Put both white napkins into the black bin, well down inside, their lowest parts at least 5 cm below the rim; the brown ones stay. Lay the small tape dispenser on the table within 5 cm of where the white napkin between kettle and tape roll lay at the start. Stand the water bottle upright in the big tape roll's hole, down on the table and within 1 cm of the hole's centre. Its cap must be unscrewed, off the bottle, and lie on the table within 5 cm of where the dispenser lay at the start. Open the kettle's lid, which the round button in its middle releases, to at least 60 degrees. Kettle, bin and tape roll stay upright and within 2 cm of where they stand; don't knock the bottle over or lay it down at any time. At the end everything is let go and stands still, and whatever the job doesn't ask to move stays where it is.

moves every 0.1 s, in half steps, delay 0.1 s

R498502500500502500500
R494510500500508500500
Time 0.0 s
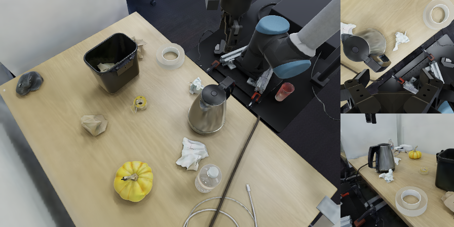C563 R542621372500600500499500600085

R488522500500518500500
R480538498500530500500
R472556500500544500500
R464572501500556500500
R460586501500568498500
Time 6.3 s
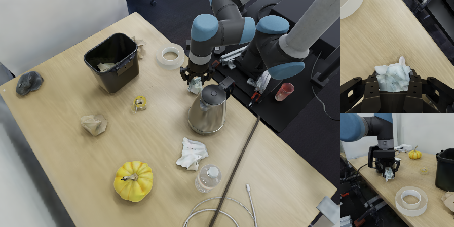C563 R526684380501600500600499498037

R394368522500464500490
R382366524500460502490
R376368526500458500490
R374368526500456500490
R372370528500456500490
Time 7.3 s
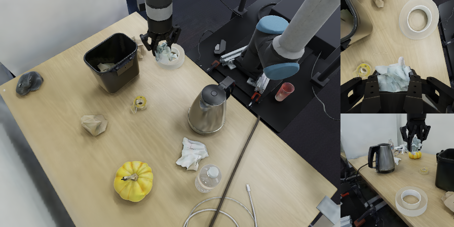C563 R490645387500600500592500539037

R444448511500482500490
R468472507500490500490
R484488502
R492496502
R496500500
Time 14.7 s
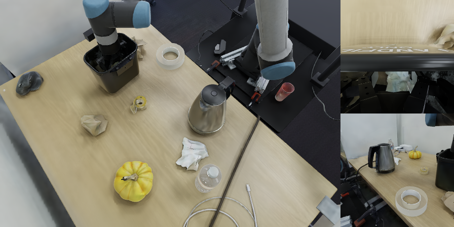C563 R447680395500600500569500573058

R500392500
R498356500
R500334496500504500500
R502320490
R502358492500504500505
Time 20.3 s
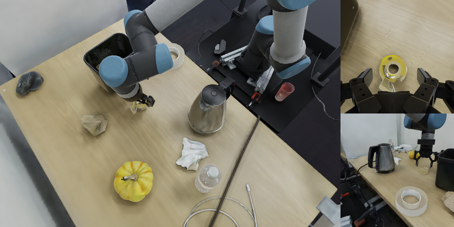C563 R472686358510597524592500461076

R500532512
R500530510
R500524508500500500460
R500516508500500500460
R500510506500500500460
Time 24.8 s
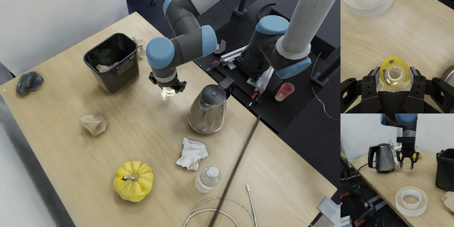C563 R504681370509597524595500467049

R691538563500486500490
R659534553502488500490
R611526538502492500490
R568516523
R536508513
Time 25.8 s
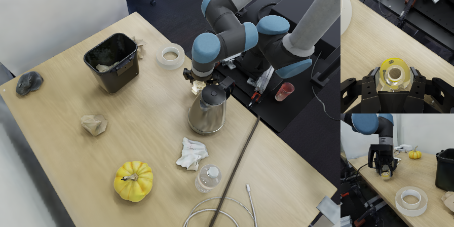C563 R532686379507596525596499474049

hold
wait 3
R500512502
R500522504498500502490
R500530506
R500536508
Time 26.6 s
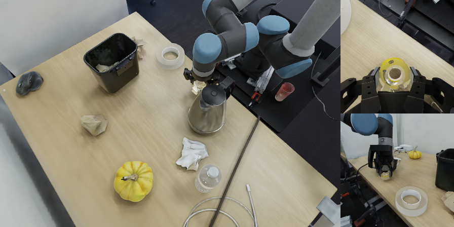C563 R532687379507597525597500474049

R500528508498500500514
R500520506500500500514
R500514504500500500514
R500508502500500500514
R500506502500502500514
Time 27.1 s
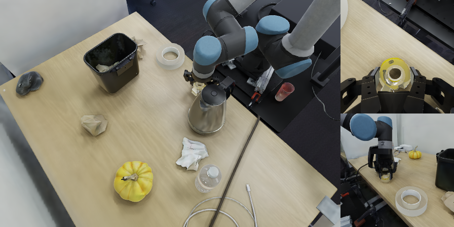C563 R532691380506597525597501475063

R500504502
hold
hold
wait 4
R498468490
R494436482500498498500
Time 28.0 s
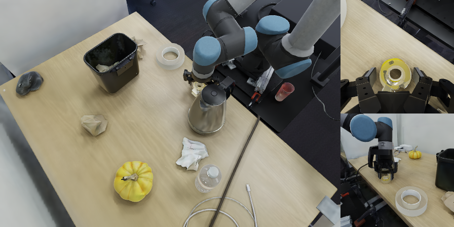C563 R532691380506597525596501474063

R479396468496492498500
R467364457494488498500
R455344447490484498500
R449332441490480498500
R459368453492484500500
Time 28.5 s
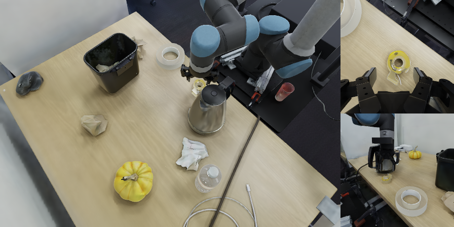C563 R528674375507597522598499478063

R457366453490482500500
R455362451490482500500
R455360449490480500495
R455358449490480500495
R467392461492484500495
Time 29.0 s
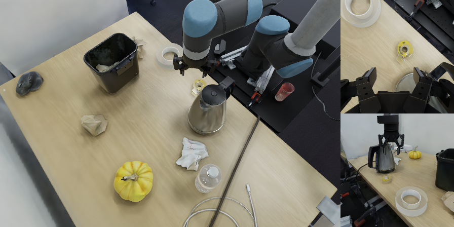C563 R520654368505598518599497487063

R478428472494490500490
R488458484498494500500
R496478490
R498488494
R500494496500498500504
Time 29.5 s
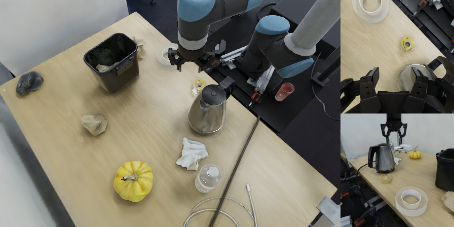C563 R518645365504599516600497491053

R502496496500498500505
R502498498500498500505
R502500498500500500505
hold
hold
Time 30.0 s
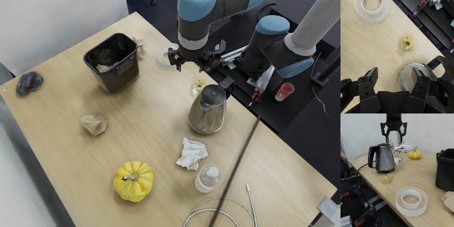C563 R518645364504599516600497492059

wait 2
R494496482498498500500
R485486426496490502500
R477474342490480504500
R482466248484468504500
R486470276486472504500
R511472214484466502500
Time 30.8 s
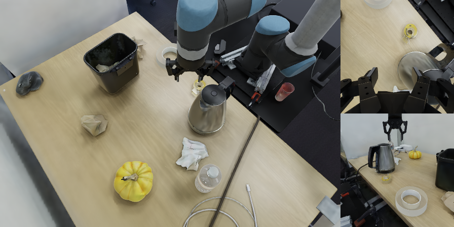C563 R515641345502599512600498500059

R516482282488474502500
R545486231484468500500
R542492295488476500500
R570496259486472498500
R588500254486472498500
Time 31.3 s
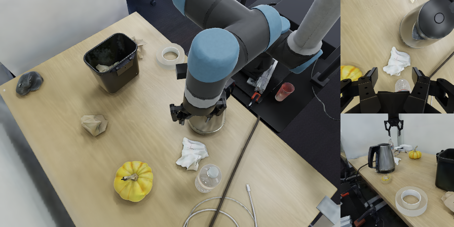C563 R519639312500600506599499514059

R575502305488478498500
R569504339490480498500
R548504399494488498500
R529502439496492500500
R515502466
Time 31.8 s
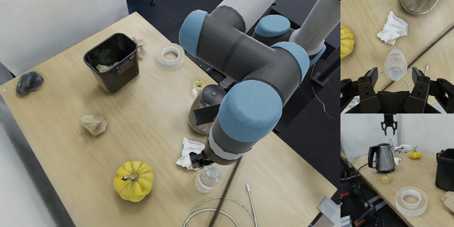C563 R529639284500600501597500525059

R508502482
R504500490
R502500494
hold
hold
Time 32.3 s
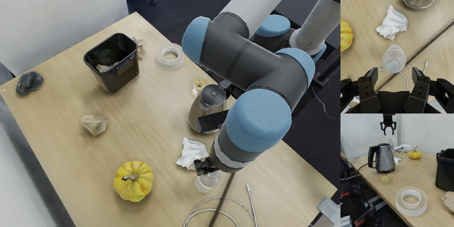C563 R530639282500600500597500526059

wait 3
R498512500
R496524498
R496528496
R496538498
R496542498
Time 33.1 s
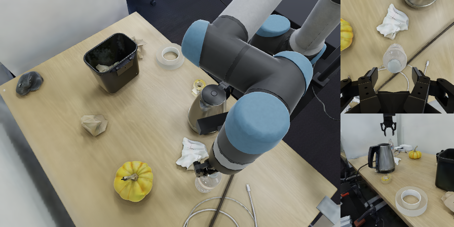C563 R530641281500600500596501526059

R498544500
R498542500
R498534502502500498460
R500524502502500498460
R500516502502500498460
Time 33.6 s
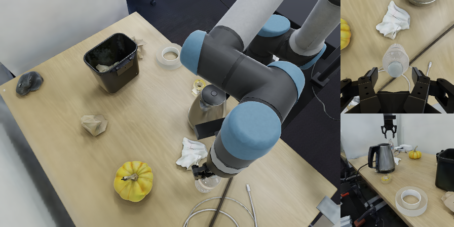C563 R530647281500600500596500526059

R500510502
R500506502500500498460
R500504504500500500469
R500504504500500500475
R498504504502500500475
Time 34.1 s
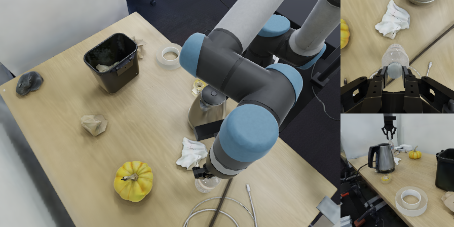C563 R530647280500600500596500526025

R500504504502500500475
R500504504
R500504504
R500504504
R500504504
R500482504
R500460504
R500426508502502498490
R498398510
R494394524500506500490
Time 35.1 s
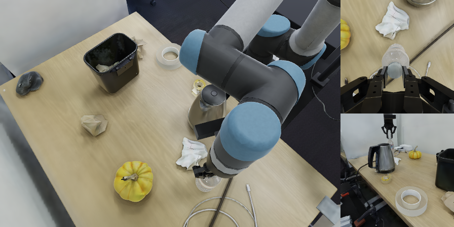C563 R530644281501600501596499526025

R491398538498510500490
R493422536498510502490
R493446528498508502490
R496464518
R496476512
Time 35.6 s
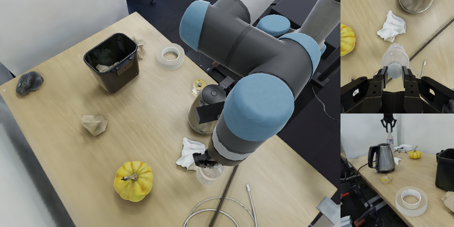C563 R529632284501600501597499523025

R496482508
R496486506
R496488504
R498492504
R498494502
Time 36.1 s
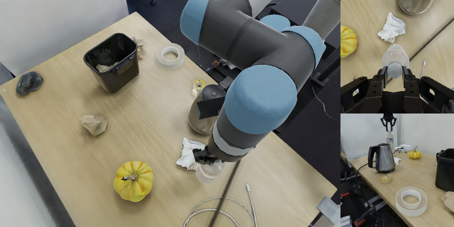C563 R529630285500600500598500522025

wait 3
R502504498
R502504498
R492504508
R469502535500506498490
R433498577500516500490
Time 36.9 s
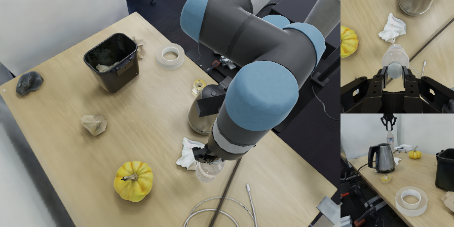C563 R528630286500600500598500522025

R394494632500528500490
R361492688500540500490
R385494662500534500490
R374494704500540500490
R372496746500548500490
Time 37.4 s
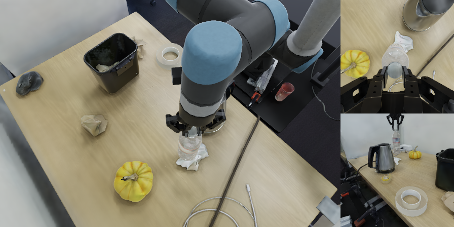C563 R513629305500600500600500508025

R400498706500540500490
R400502750500548500490
R413506784500554500490
R436506733500544500490
R451512765500552500490
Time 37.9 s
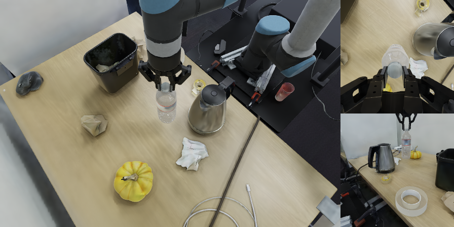C563 R495628345500600500598500481025

R473516785500556500490
R486516728500546500490
R504520744500552500490
R522526746500554500490
R540532751500556500490
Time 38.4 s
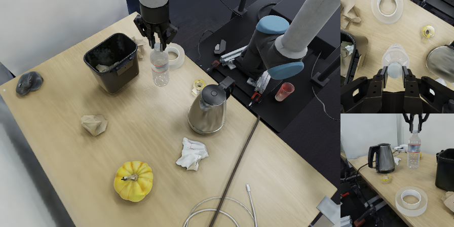C563 R492630379500600500591500459025

R537528695500544500490
R547530679500542500490
R551528655500538500490
R550528635500534500490
R542522605500528500490
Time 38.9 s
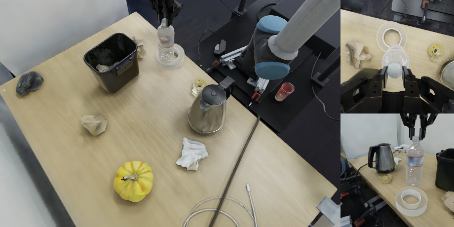C563 R498634412500600500577500436025

R529518569500518500490
R519512540500512500490
R510508520
R504506508
R502504504
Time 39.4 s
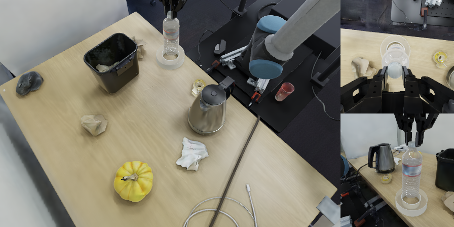C563 R502636420500600500572500430025

R500504502
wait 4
R500502500
R500504500
R500506500
R500506500
R500508500
R500508500
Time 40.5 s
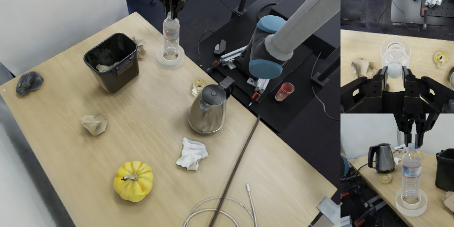C563 R502637420500600500571500430025

R500508500
R500508500
R500508500
R500510500
R500510500
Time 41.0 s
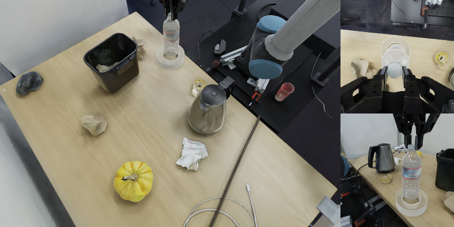C563 R502638420500600500571500430025

R500510500
R500510500
R500510500
R500510500
R500510500
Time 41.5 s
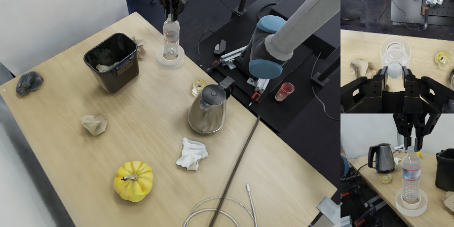C563 R502639420500600500571500430025

R500510500
R500510500
R500510500
R500510500
R500510500
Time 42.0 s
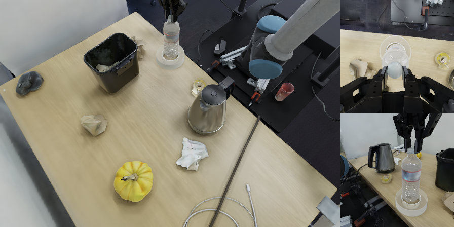C563 R502640420500600500571500430025

R500510500
R500510500
R500508500
R498508500
R498510500
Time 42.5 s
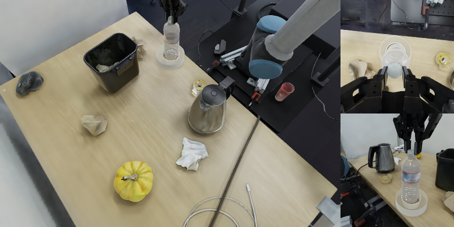C563 R502642420500600500571500430025

R498510500
R500510500
R500510500
R500510500
R500510500
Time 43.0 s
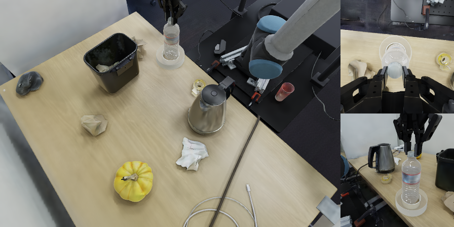C563 R502643420500600500571500430025

R500510500
R500510500
R500510500
R500510500
R500510500
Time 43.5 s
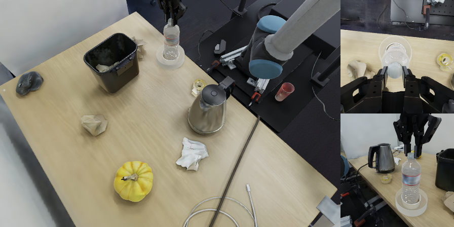C563 R502644420500600500571500430025

R500510500
R498510500
R498510500
R498510500
R500508500
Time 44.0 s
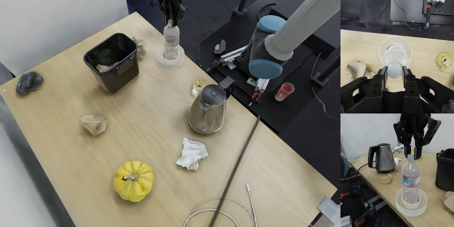C563 R502645420500600500571500430025

R500508500
R500510500
R500510500
R500510500
R500510500
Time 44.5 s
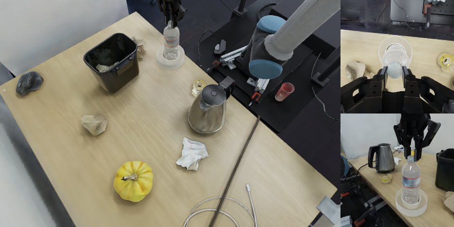C563 R502646420500600500571500430025

R500510500
R500510500
R500510500
R500510500
R500510500
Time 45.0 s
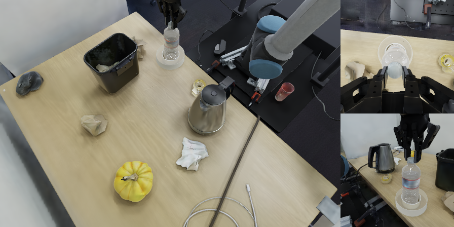C563 R502648420500600500571500430025

R500500500
hold
hold
R502496500
hold
hold
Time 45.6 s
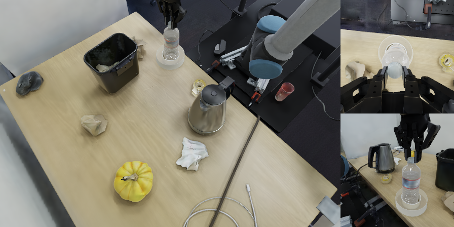C563 R502647420500600500571500430025

hold
R500500500
hold
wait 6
R500512500500454502490
R500512500500406502490
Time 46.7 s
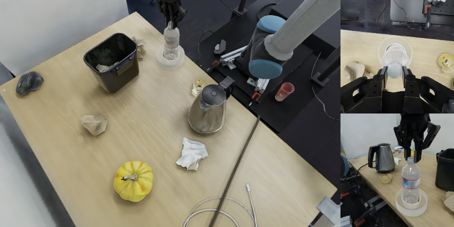C563 R502647420500600500572500431025

R500514500500362502490
R502512500500334500490
R502510498502318498490
R504510498502310498490
R504508498502304498490
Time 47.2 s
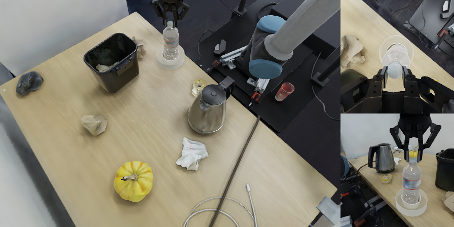C563 R502648421499600500600501498025

R504508498502298498490
R506508498502340498490
R506508498500380496490
R506508498500420496490
R506508498500456496490
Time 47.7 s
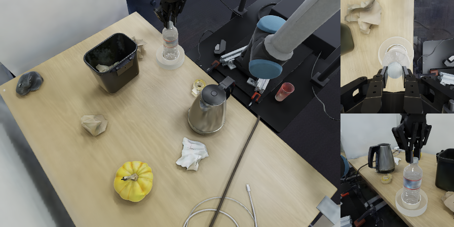C563 R502647421498600501572501569025

R500500500500500500490
R500500500500500500490
R500498500
hold
hold
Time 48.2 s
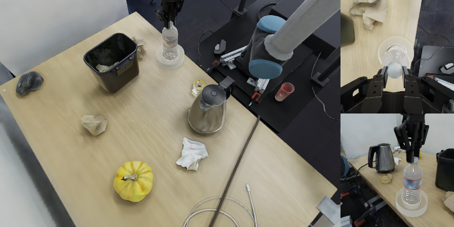C563 R502647421499600501569501573025

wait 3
R502476498
R502452498
R500428472500502500490
R499412446500504500490
R497416428500506500490
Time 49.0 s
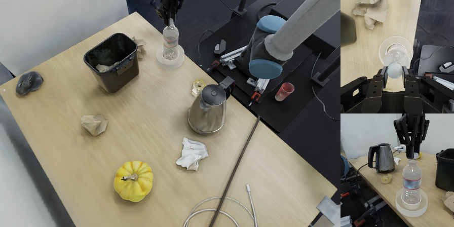C563 R502641419499600500569500573025

R497422418500508500490
R499444434500506500490
R499464454
R500482472
R500492486
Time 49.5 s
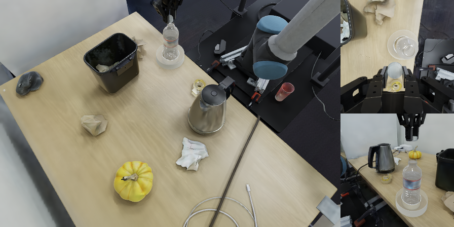C563 R501632410499600500571501570025

R500498492
R500500496
hold
hold
hold
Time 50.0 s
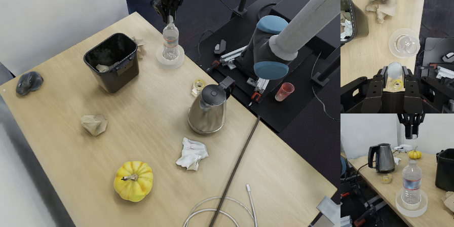C563 R501632409499600500571500570025

hold
R488510494
R457534469500506500490
R417572427500512500490
R378620376500518500490
R353668321498524500490
R381644346498520500490
R389676310498522500490
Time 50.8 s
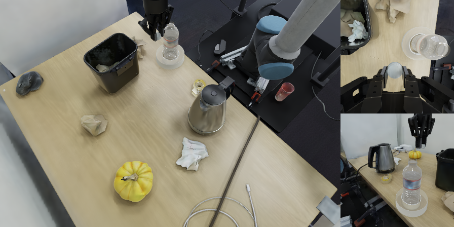C563 R486647394500600500576500565025

R425634355500516500490
R433664323500518500490
R449684305500518500490
R463650341500516500490
R477650342500514500490
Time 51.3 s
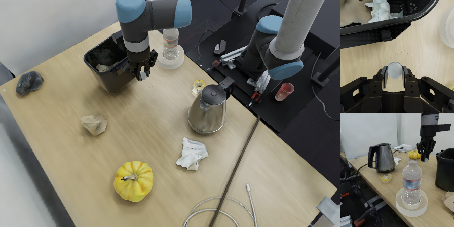C563 R475669371500600500582500558025

R490620374500512500490
R494586410500508500490
R497554442
R497530468
R498514484
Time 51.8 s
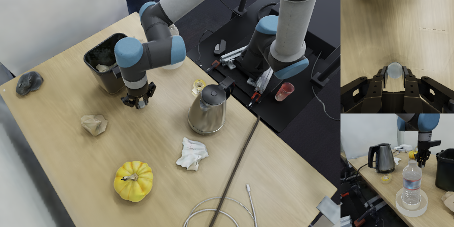C563 R474686353500600500585499553025

R498506492
hold
hold
hold
R500496502
